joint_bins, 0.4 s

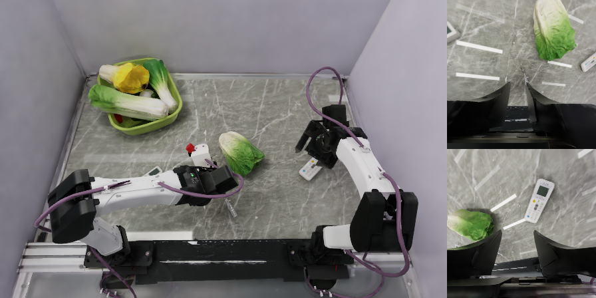R joints -1 77 55 -42 1 31, 293 -294 130, 45 -3 -89, -47 -86 -21, 78. L joints -69 86 59 -41 -36 -76, 184 31 124, 65 -6 -75, 17 -96 23, 38. Camera -191 19 969, 51 -3 -86, -1 -100 3

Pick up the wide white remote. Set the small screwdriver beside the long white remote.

113 170 147 119 132 132 229 117 180 166 95 139 86 114
